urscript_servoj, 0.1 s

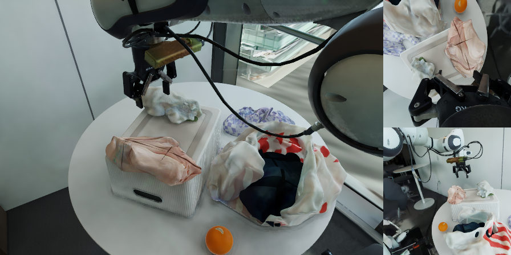R joints 29 26 -12 -81 5 106 -8, 649 238 320, -1 -1 -100, -42 91 0, 88. Camera 77 340 706, 72 -27 -64, -35 -94 0
servoj([0.5148, 0.4567, -0.2127, -1.4081, 0.0950, 1.8583, -0.1476])
rq_move(0)

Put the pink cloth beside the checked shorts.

servoj([0.5140, 0.4434, -0.1950, -1.4711, 0.0902, 1.9164, -0.2248])
